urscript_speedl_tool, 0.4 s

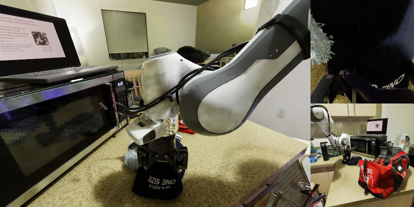R 7 351 286, -1 100 0, 99 1 -13, 77. Camera 371, -2 37 93, 100 5 0

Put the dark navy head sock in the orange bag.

speedl(in_tool([-0.001, 0.002, -0.008, 0.00, 0.00, 0.00]), a=5)
rq_move(204)
